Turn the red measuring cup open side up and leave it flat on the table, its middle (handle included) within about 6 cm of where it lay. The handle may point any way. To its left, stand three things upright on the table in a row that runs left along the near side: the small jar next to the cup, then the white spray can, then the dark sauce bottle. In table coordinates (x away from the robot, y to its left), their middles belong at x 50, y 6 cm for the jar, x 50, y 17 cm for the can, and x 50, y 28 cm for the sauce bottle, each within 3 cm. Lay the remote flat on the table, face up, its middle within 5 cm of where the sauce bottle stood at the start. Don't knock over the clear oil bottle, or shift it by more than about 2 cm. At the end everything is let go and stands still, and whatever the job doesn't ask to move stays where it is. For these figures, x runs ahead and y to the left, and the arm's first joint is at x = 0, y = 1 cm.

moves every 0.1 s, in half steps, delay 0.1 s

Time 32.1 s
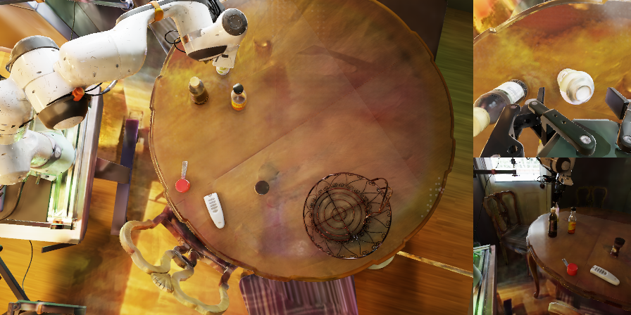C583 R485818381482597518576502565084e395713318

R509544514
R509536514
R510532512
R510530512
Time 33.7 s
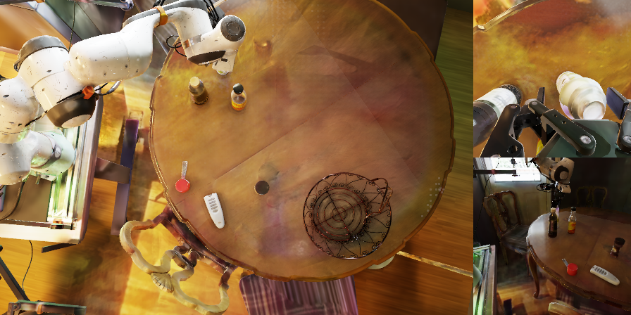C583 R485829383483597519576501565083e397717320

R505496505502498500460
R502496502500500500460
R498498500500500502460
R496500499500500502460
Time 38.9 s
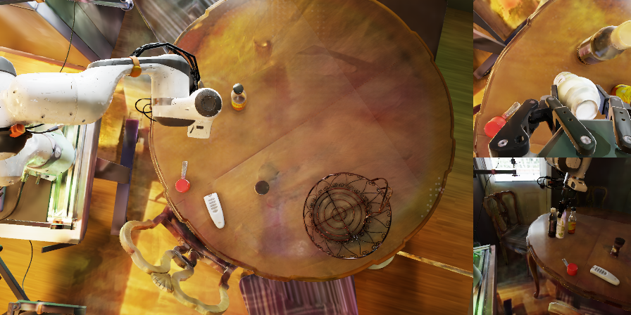C583 R465816327478596518575504566053e376693299

R489544485502502490490
R495536487502502490490
R500530490502502490490
R506522491502500490490
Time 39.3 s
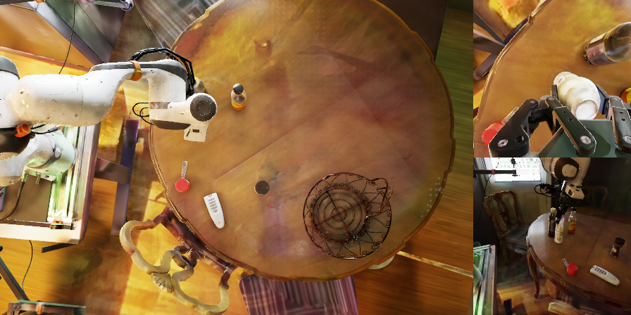C583 R463823326479596518575504566053e377693299

R508518491502500490490
R510516492502502492490
R509514494502502492490
R509514494502502492490
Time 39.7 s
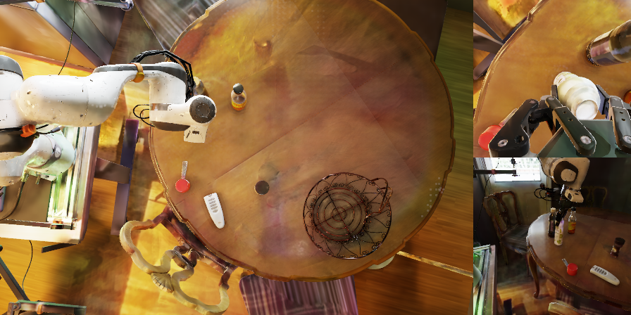C583 R462827326479596518575504566053e378694300

R509514494502502492490
R509508494502502490490
R509502494502500490490
R509502494502500490490
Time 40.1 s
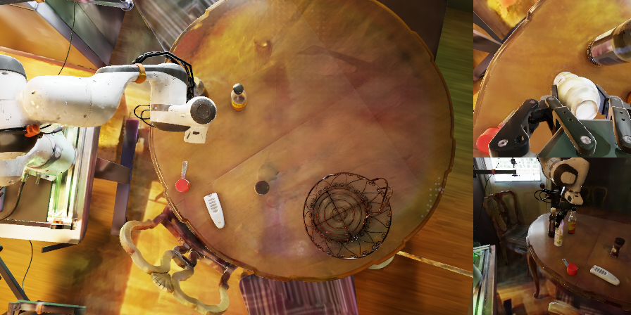C583 R462829326479596519575504566053e379695300

R509502494502500492490
R508502493502502492490
R508502493502502492490
R506500493502502492490
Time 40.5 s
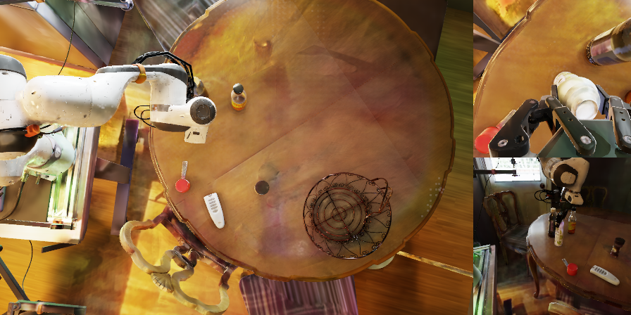C583 R463829326480596519575503566053e379695300

R504500493
R501500494
R499500496
hold
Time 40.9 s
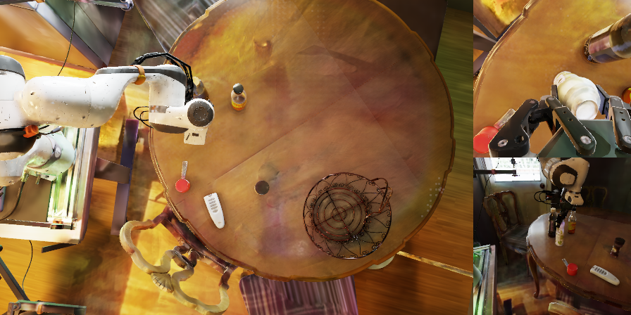C583 R463829325483596520576500565053e379694300

hold
hold
hold
hold
hold
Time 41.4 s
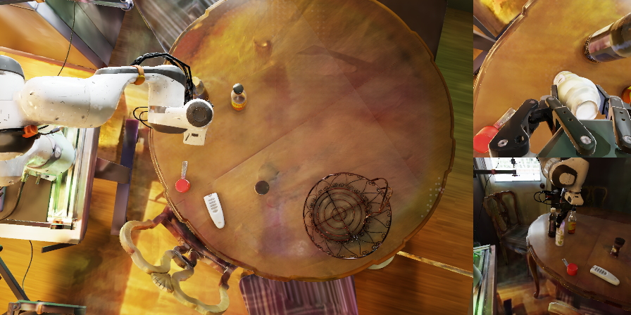C583 R464829325483597520576500565053e378694300

hold
R498500500500500502527
R498500500500500502527
R498500500500500502527
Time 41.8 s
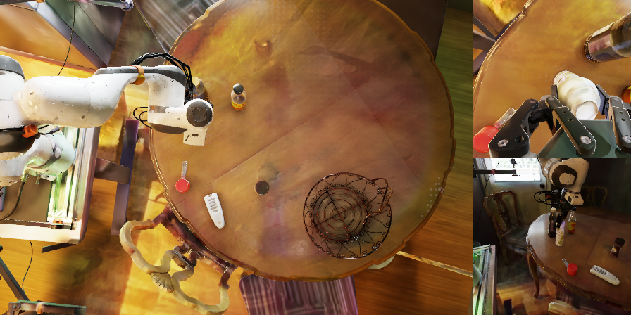C583 R464829325483597520576500565053e378694300

R498500500500500502527
R500498502500498502519
R499498504500498500510
R499498504
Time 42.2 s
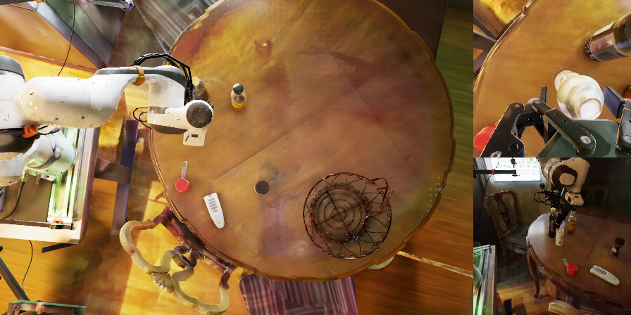C583 R463829324483597520576500565079e378694300

hold
hold
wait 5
R504468493502506502500
R508440483505510505500
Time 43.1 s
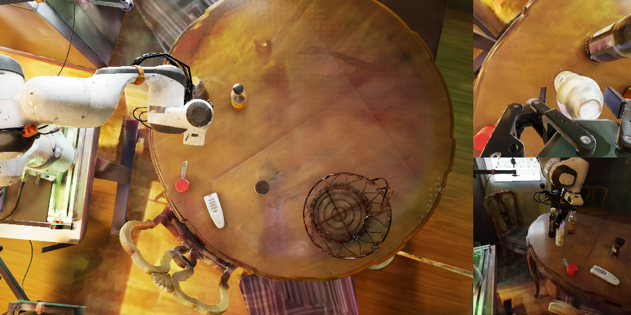C583 R463829325483597520576500565080e378694299

R511438455509520508500
R517448428512528511500
R515468417516532512500
R512498415518534512500
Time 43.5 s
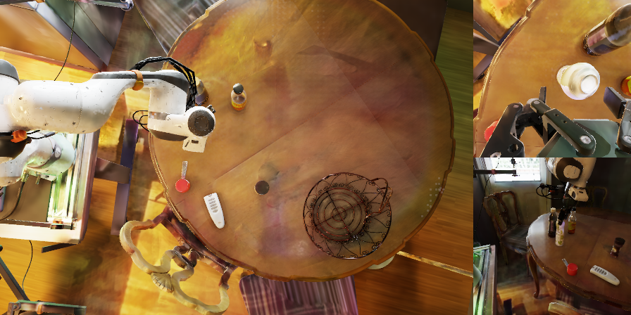C583 R465822318482595524580500560080e376692297

R509522420520532512500
R508538424520530510500
R504550425520530510500
R502554425520530510500
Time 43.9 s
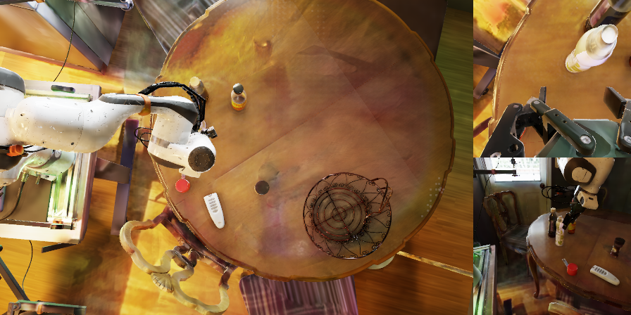C583 R465823305482592534589500546080e377693292

R497554426521530508500
R493552427521530508505
R489552426521530506505
R485550427521530506500
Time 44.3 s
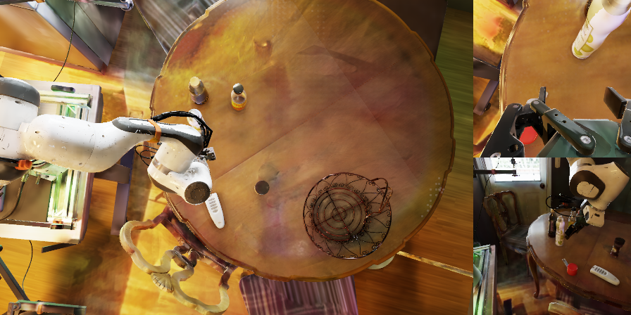C583 R462831291485588545595500531086e382697287

R479552426522530505500
R474552427522532505500
R472552429522532505500
R470550430520532502500
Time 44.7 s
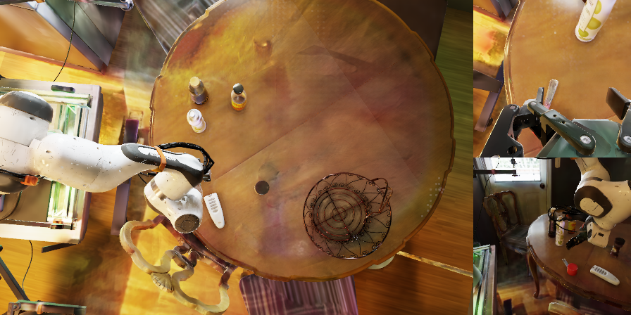C583 R459837281490584554598500519085e385699281

R471548435520528502500
R473542443518526502500
R477536452516522501500
R488526469512516501500
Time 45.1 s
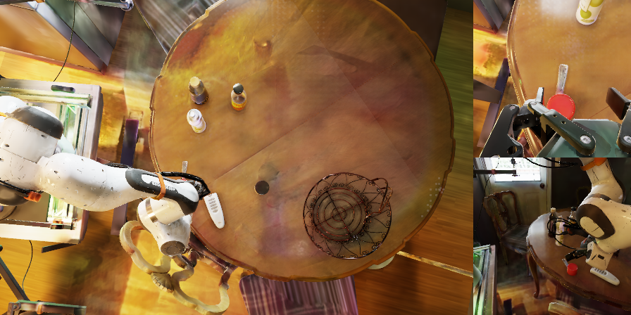C583 R454843271496579562600500506085e387702275

R493522476508514500500
R496518481508510500500
R496518481506510499500
R496518481506510499500
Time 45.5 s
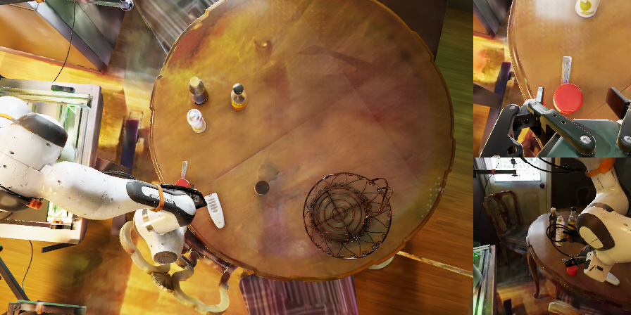C583 R451846267499577564600500501085e388704272

R496516479506510499500
R496516481506508499500
R496516481506508499500
R498516481506508499500
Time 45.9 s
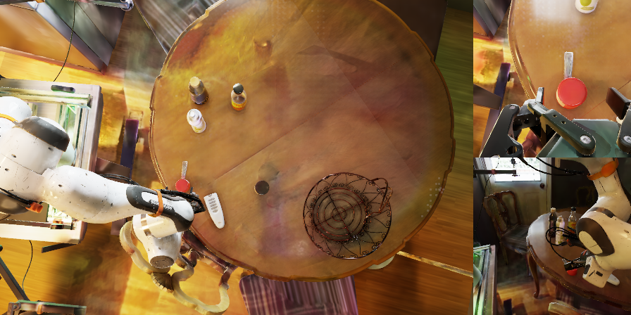C583 R450847264501576565600500498085e388705271

R501514486506508499500
R502510488506506499500
R506508491504506499500
R508508493
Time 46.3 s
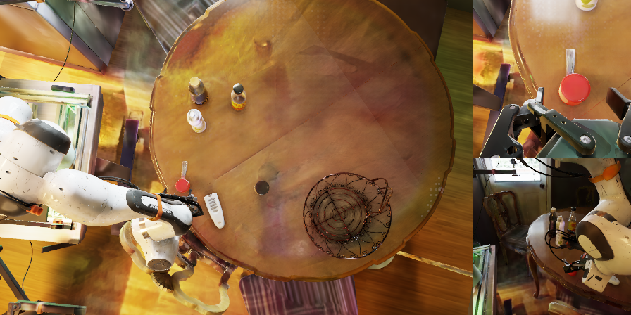C583 R449848263502575566600500497085e389706270

R508508493
R508508493
R506508493
R505506495
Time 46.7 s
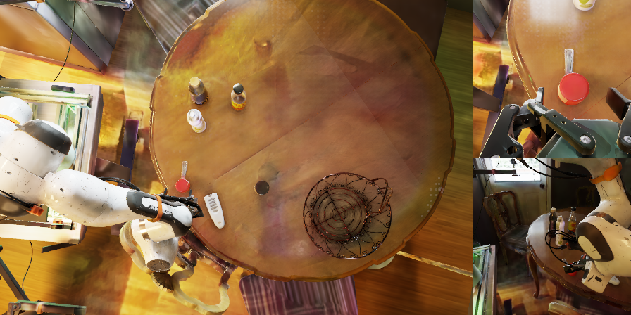C583 R449849263503575566600500495085e389706269

R503504496
hold
hold
hold
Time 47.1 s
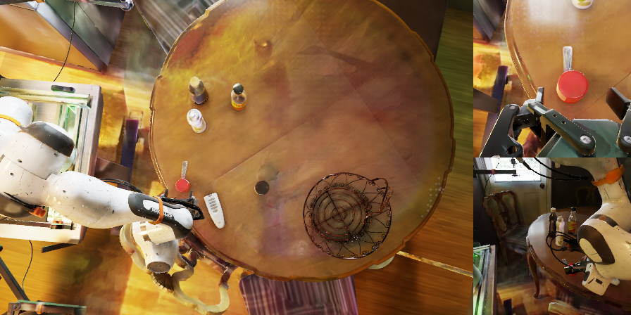C583 R450850262504574567600500494085e390707269

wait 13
R501516513500498500500
R506530522500496500500
R507536526
R507546526
R506548522
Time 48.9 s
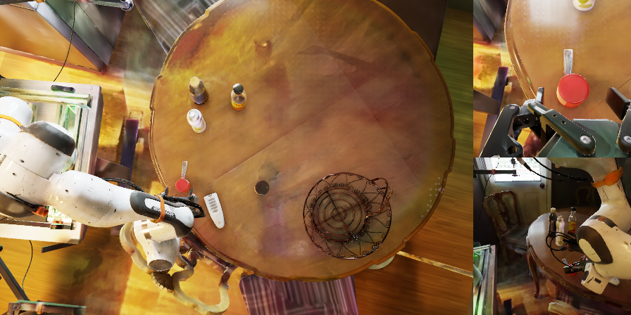C583 R450851265503573568600500496085e391708269

R507548514
R509542508
R509538506
R511536504
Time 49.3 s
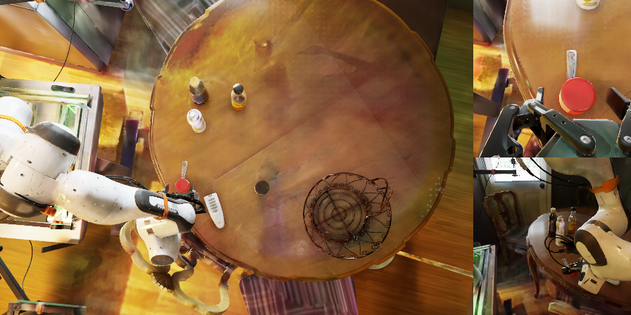C583 R450855268502573569600500496085e393710269

R511536504
R511534504
R511532504
R512532502
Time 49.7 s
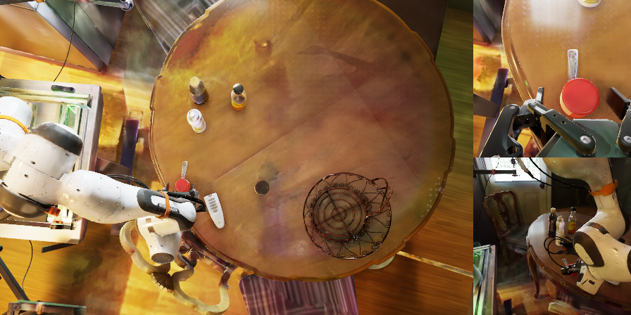C583 R449857269502573569600500496085e394711269

R512528501
R513524499
R513522499
R513520497
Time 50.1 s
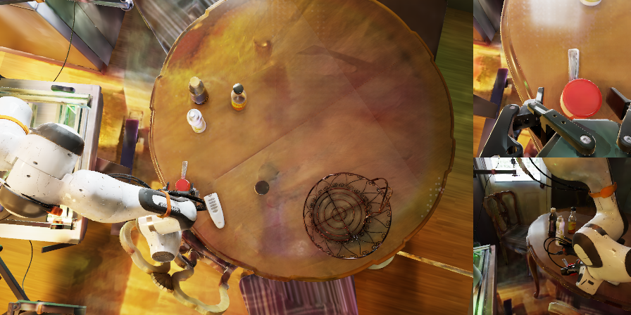C583 R450859269502573568600500496085e395712269

R509518498496500499460
R506512499498500500460
R502506498498500500460
R500502498500500500460
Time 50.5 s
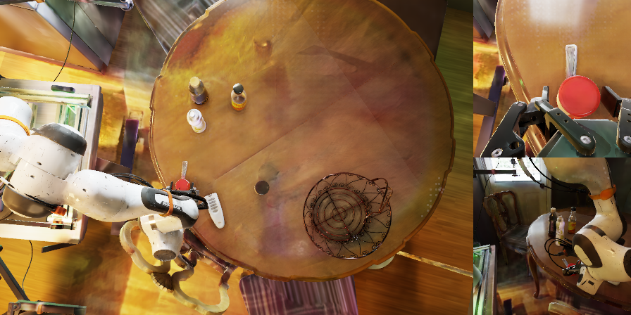C583 R451861269503574567600500496069e396713269

R500498500500500500460
R500496500500500500460
R498496500500500500460
R498496500500500500460
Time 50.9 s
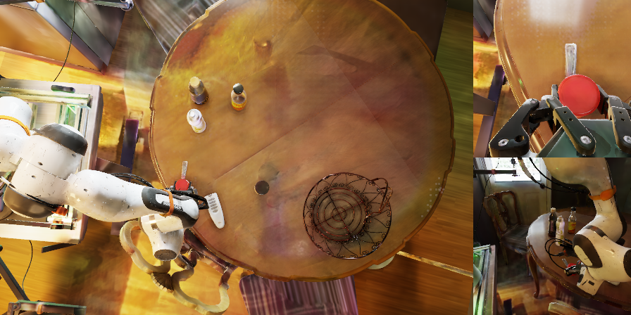C583 R451861269503574567600500496051e396714269

R498496500500500500460
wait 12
R496500501
R496500501
R496500501
hold
hold
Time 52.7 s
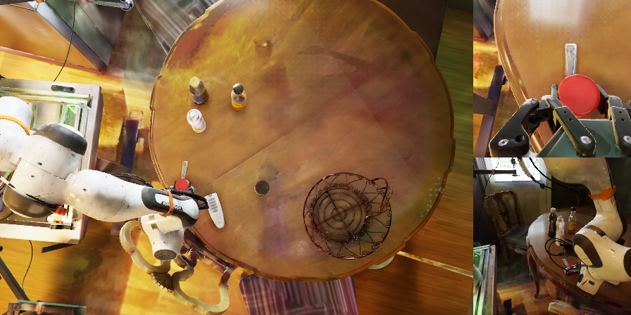C583 R451861269503574567600499496051e396713269

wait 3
R503476496489500502490
R506450493479500502490
R508438489463500502490
R508432491452500504490
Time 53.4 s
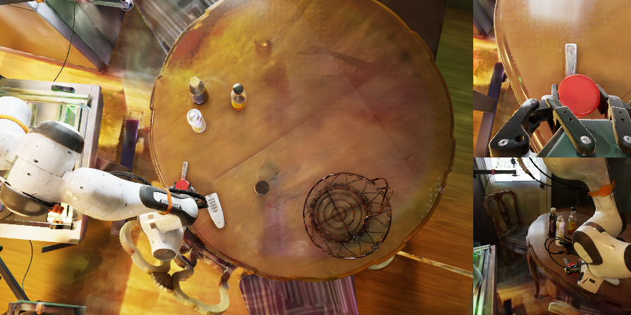C583 R452858267503577563600499496051e394710271

R507432495446500505490
R505438495444500505490
R502448492444496503490
R500456490446492503490
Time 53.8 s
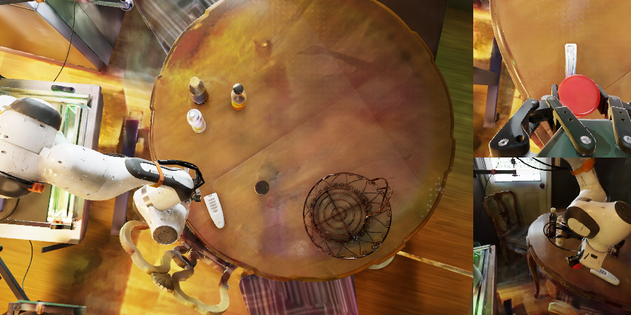C583 R454849266501591541600499498051e386701281

R501464486447488501490
R505468485447486499490
R510472484447484497490
R512474484450482496490
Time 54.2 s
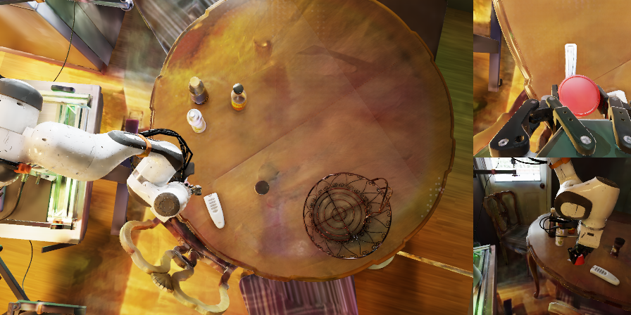C583 R455843263499599514600501505051e380695289

R513478486450480494490
R515480487451480492490
R517482487451478490490
R519484488453478488490
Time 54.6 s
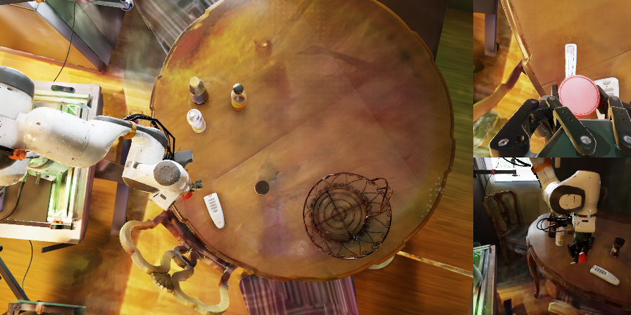C583 R456840260501599488599501516051e378693295

R521486486453476488490
R524490485452476486490
R528496481450476483490
R532502482450476483490
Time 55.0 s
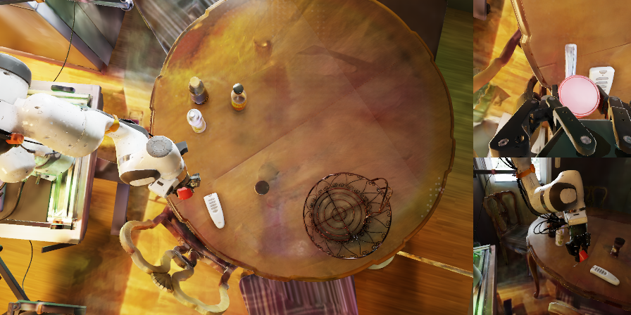C583 R456838259509594466596501527051e376693303

R537506479449474481490
R542506476447474479490
R544506475445474478490
R547506473445474478490
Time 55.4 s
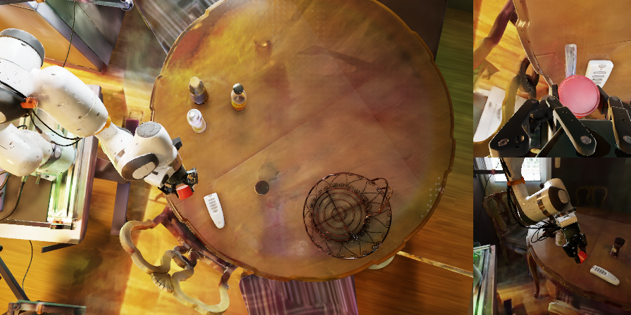C583 R457839258520584450593500537051e379701322

R548504475449474479490
R548500477453476480490
R536506493464480484490
R527512510474486488490
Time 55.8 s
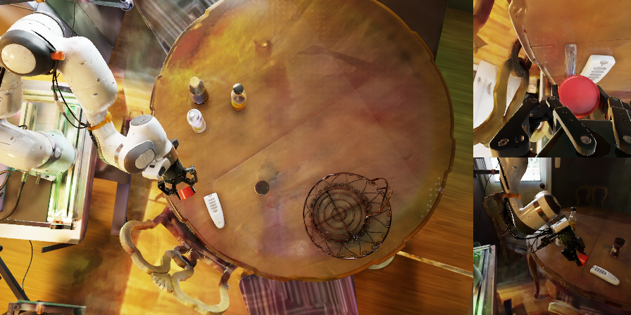C583 R458842256531572438589500545051e379721347

R513514533483490492490
R499518551491492496490
R491524563496494497490
R485530572
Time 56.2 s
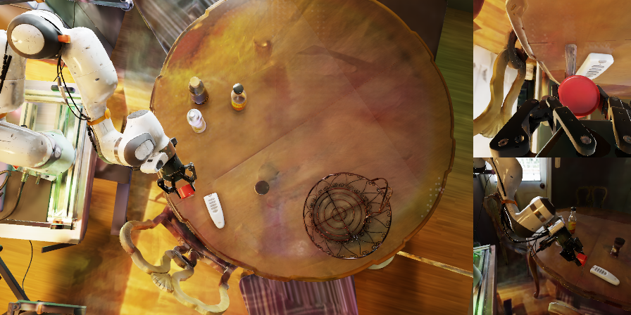C583 R458842259536565433588501548051e375733358

R482542576502496500490
R482550576504496503490
R483560570514496509490
R486566565524496513490
